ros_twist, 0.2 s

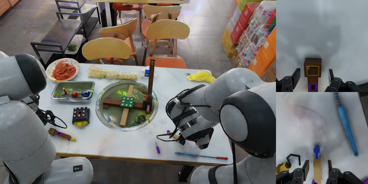R 327 -195 27, 11 22 -97, -90 45 0, 41. L 314 520 30, -6 -27 -96, 97 -25 1, 62. Camera -120 -2 952, 63 5 -78, 8 -100 0

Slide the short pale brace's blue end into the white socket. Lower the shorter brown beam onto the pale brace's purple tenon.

right_twist: {linear: {x: 0.000, y: 0.002, z: -0.016}, angular: {x: 0.00, y: 0.00, z: 0.00}}
right_gripper: {position: 0.042}
left_twist: {linear: {x: 0.000, y: -0.003, z: -0.018}, angular: {x: 0.00, y: 0.00, z: 0.00}}
left_gripper: {position: 0.062}
